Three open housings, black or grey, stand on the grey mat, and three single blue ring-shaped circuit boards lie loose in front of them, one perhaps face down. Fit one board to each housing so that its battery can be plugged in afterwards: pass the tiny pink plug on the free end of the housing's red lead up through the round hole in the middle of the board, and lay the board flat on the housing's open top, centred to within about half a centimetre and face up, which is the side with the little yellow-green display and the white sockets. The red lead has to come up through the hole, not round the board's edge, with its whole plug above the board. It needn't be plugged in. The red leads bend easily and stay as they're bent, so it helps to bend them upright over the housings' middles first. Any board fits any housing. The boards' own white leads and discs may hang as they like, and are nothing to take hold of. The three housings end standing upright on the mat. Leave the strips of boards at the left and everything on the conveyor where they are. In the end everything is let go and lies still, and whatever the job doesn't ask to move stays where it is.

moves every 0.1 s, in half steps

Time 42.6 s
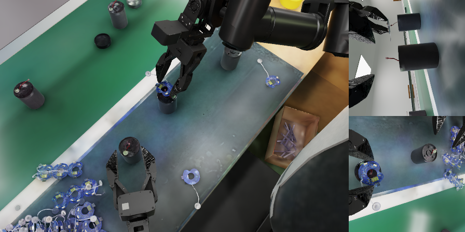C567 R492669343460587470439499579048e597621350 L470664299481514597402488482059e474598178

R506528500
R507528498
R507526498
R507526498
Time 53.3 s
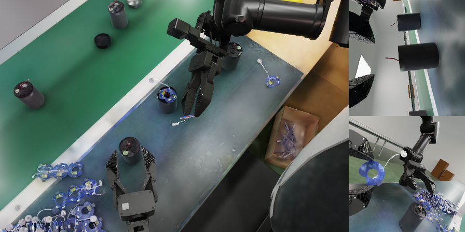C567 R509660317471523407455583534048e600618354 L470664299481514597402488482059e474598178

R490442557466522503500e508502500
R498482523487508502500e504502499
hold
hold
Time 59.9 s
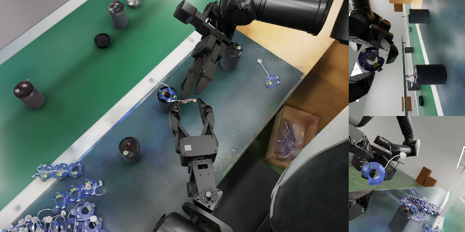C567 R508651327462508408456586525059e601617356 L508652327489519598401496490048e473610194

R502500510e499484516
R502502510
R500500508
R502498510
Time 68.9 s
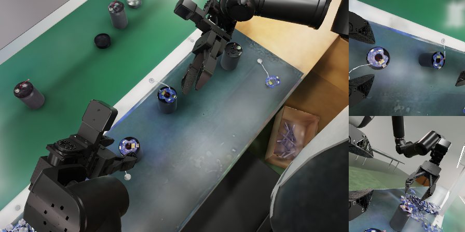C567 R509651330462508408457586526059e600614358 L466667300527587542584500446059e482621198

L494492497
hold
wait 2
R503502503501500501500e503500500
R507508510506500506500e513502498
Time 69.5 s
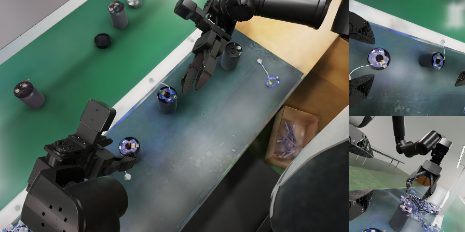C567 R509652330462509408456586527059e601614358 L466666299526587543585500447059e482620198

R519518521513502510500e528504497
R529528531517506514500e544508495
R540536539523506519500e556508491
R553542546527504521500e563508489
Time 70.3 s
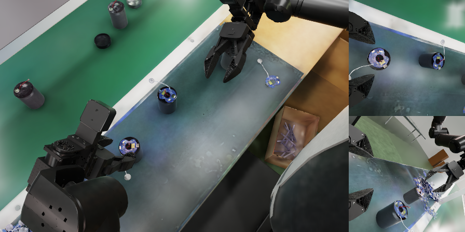C567 R530665348456535418434549556059e624615354 L465666299526587543585500447059e482620198

R604532545551484519500e585480484
R611528538551478516500e582474484
R612522533550472512500e573468487
R611516526548466508500e568462490
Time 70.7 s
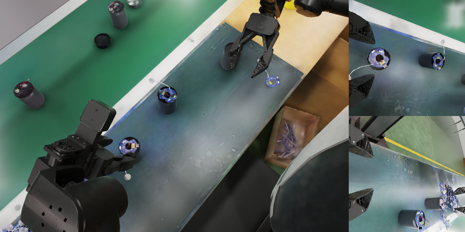C567 R552671356465560428419519555059e639609351 L465666299526587543585500447059e482620198

R608512521547462506500e559458493
R602508515543458505500e552458495
R595504511537458502500e542460496
R584502511531460499500e535462498
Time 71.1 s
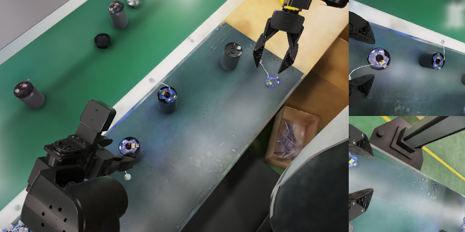C567 R571672359482579441405502531059e649601351 L465666299526587543585500447059e482620198

R572500509527464498500e528464499
R557498507521470498500e521470501
R541498504514478497500e516478501
R526498502508488497500e508486500
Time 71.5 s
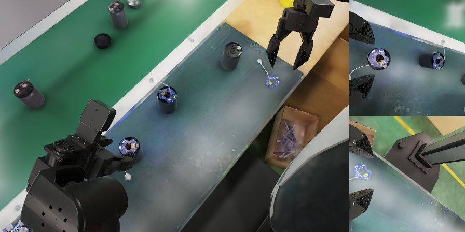C567 R581672361493586450401500513059e653596351 L465666299526587543585500447059e482620198

R511500500503494500500e503494500
hold
hold
hold
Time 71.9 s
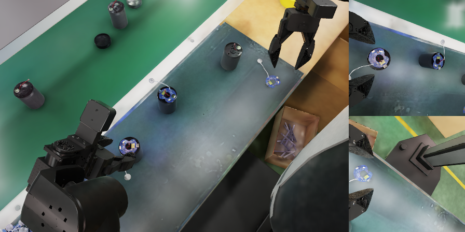C567 R582672360494587450401500511059e653596351 L465666299526587543585500447059e482620198

hold
R500510503
R499522504500498500500
R499530504e486488520
R499530504500496500500e486484523
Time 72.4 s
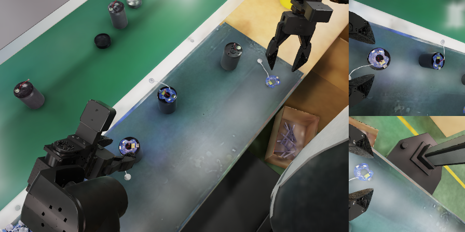C567 R582676361494587450400499510059e652596352 L465666299526587543585500447059e482620198

R507528507
R501530504
R499530504500498500500
R497526503e483506509
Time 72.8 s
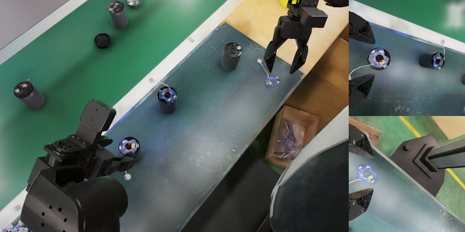C567 R583682362496587450400500508059e649598354 L465666299526587543585500447059e482620198

R497526503499496501500e483502512
R503526506
R500526506
R499522501500498500500
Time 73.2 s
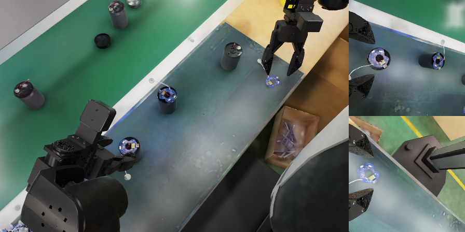C567 R583687363497587450400500506059e646599355 L465666299526587543585500447059e482620198

R500520503
R499518501
R499518501499498499500e486502509
R499516501e486498512
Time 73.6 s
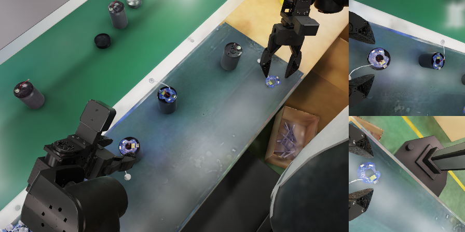C567 R583690364498586450400500504059e644601355 L465666299526587543585500447059e482620198

R501512504
R500512503
R499512501500498500500
R499512499
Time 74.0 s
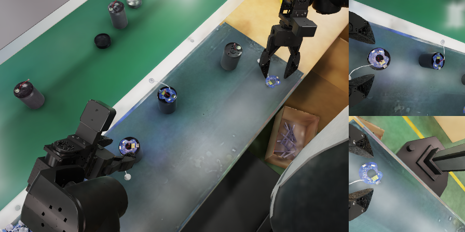C567 R583693365498587450400500503059e642602356 L465666299526587543585500447059e482620198

R500510500
R500508500
R497508500
R499508499
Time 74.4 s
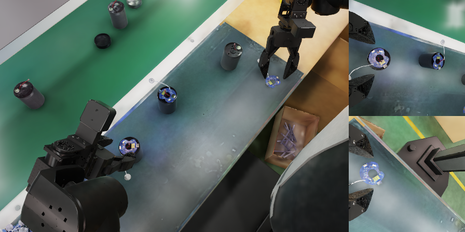C567 R583694365499587450400500503059e641603356 L465666299526587543585500447059e482620198

R499508499e496496507
R499508499e496494507
R503508500
R501508499
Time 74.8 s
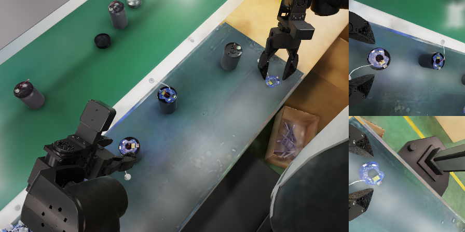C567 R583696365499587450400500503059e640603356 L465666299526587543585500447059e482620198

R499508499
R497508497
R499508499
R499506499
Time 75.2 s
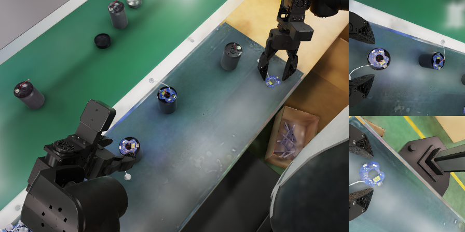C567 R583697365499587450400500503059e639604356 L465666299526587543585500447059e482620198

R497504497
hold
hold
hold
R499500499500498500483
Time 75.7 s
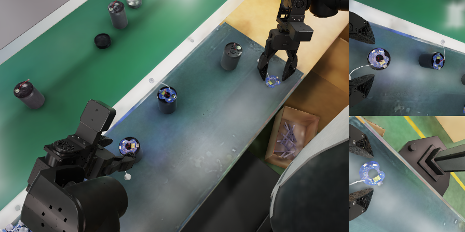C567 R583697365499587450400500503058e639604356 L465666299526587543585500447059e482620198

R499500499500498500483
R499502499500500500487
R500504497500500500494
R500504497500500500495
R500504497500500500495
R500504497500500500505
R500496497
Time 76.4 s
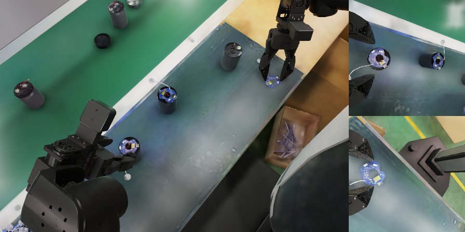C567 R583697365499587450400500502048e639603356 L465666299526587543585500447059e482620198

R500490497
R501478499
R503470503
R503468503
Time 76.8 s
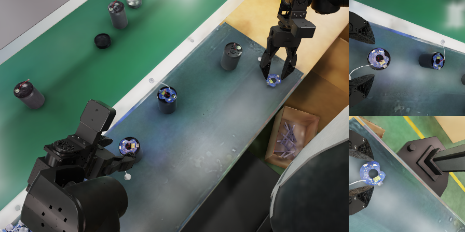C567 R582693365499587450400500503047e641601357 L465666299526587543585500447059e482620198

R503470500
R503470500
R504480501
R503480503
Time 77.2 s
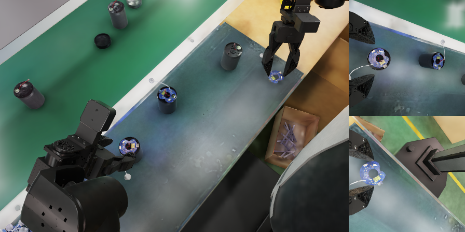C567 R583688364499587450400500502047e644597358 L465666299526587543585500447059e482620198

R501474501
R501466501
R504468501e512464511
R504468501
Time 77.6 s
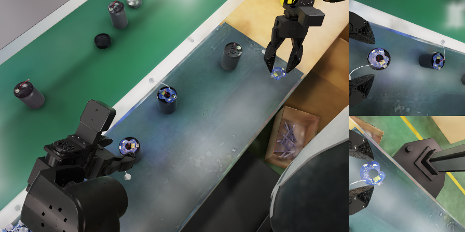C567 R583682364499587450400500503047e645593359 L465666299526587543585500447059e482620198

R501480501
R500492500
hold
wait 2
R490496510500504500500e499500501
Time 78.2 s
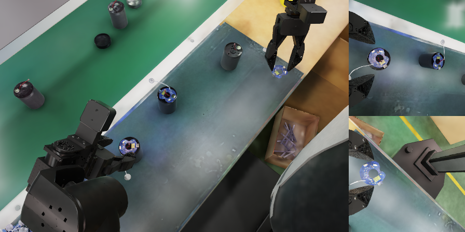C567 R583680365499587450400500503047e645591360 L465666299526587543585500447059e482620198

R465490533503516500500e492508503
R435480565508530500500e482516505
R411466581507542501500e473520508
R400450589504548504500e465522511
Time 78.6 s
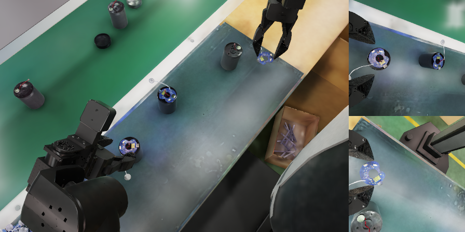C567 R572677375491588454403501523047e643593361 L465666299526587543585500447059e482620198

R401442585500546506500e461522512
R412440574496542504500e461518512
R430446555496534504500e465512511
R454462533496520504500e479508507
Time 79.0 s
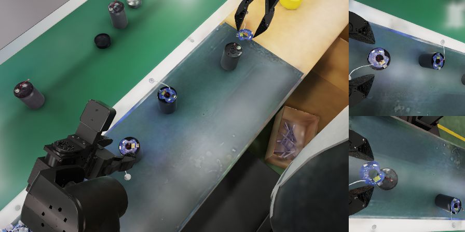C567 R555666390475587458415500552047e635597363 L465666299526587543585500447059e482620198

R480482512497508503500e489504503
R494494503
hold
hold
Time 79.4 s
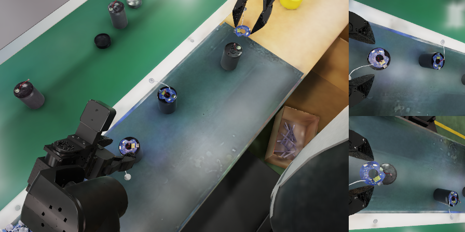C567 R553665392473587458416500554047e634597363 L465666299526587543585500447059e482620198

hold
R491502489
R484504479
R483506475
R490506482
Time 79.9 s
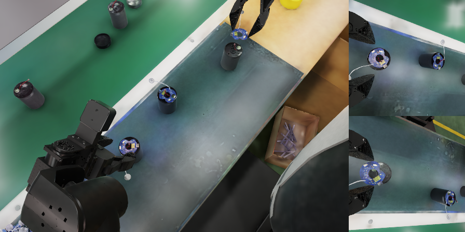C567 R550665388473586458416500554047e634597363 L465666299526587543585500447059e482620198

R490506482e503488506
R487506479e503488506
R485504478
R490502485
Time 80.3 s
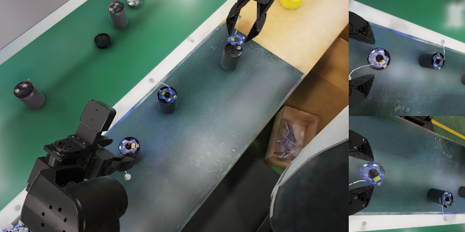C567 R548666384473586458416500554047e635597363 L465666299526587543585500447059e482620198

R494506492
R496512493
R497520494
R499526496
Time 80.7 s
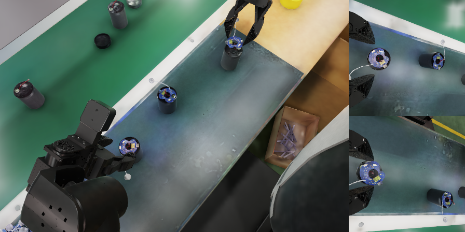C567 R547668383473586458416500554047e634598363 L465666299526587543585500447059e482620198

R503528500
R506528500
R507530501e499500501
R506530500e497500500
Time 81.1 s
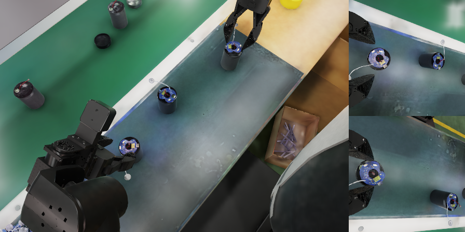C567 R547674383473586457416500554047e634599363 L465666299526587543585500447059e482620198

R507522501
R503516503
R500510500
R500504500
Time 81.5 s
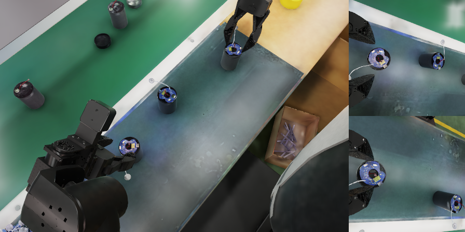C567 R548676383473586457416500554047e633599362 L465666299526587543585500447059e482620198

R500502503500500500514
R500502503500500500513
R500500500500498500510
hold
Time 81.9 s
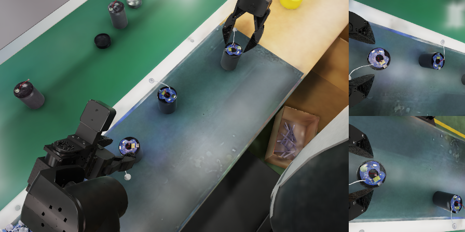C567 R548676383473586457416500553059e633599363 L465666299526587543585500447059e482620198

hold
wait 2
R500488500
R500476500
R503470508
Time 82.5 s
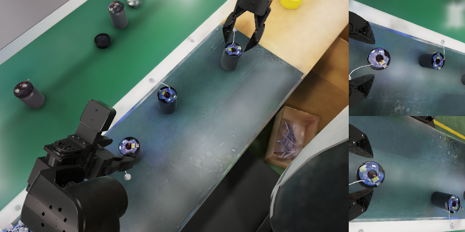C567 R548674383474586457415501553059e633599363 L465666299526587543585500447059e482620198

R507470515
R509472517
R509472517
R509472517
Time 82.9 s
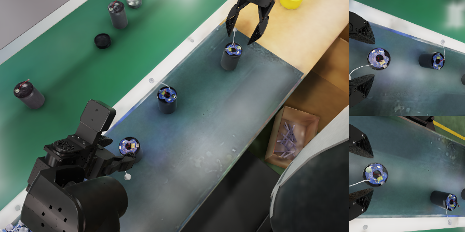C567 R550669386474586457415501553059e634596364 L465666299526587543585500447059e482620198

R509472517
R504482513
R502492507
hold
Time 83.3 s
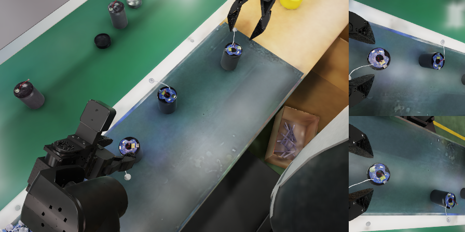C567 R550666387473586457415500553059e635595364 L465666299526587543585500447059e482620198

hold
hold
hold
hold
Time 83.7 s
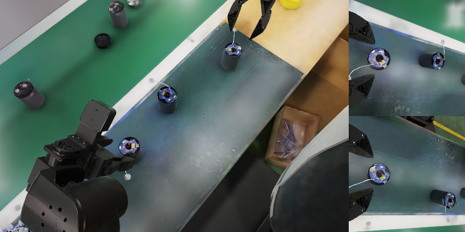C567 R550666387473586457415500553059e635595364 L465666299526587543585500447059e482620198

hold
hold
hold
hold
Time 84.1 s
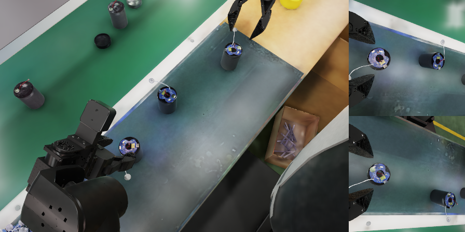C567 R551666387473586457415500553059e635595364 L465666299526587543585500447059e482620198

hold
hold
hold
hold
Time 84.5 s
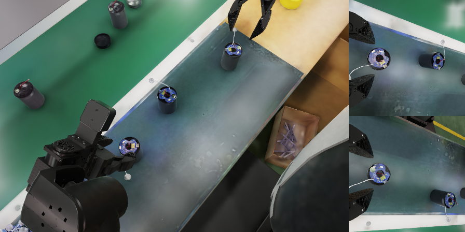C567 R551666387473586457415500553059e635595364 L465666299526587543585500447059e482620198

done
